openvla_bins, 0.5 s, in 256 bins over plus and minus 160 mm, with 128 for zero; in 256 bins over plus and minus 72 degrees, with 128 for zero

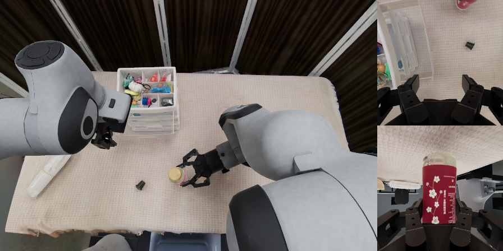R -24 180 723, -88 44 18, 36 86 -35, 47. L -217 17 606, 2 38 92, -14 92 -38, 68. Camera 847, -1 -37 -93

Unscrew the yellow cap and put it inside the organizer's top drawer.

128 135 146 128 128 128 22 217 193 134 129 149 182 204
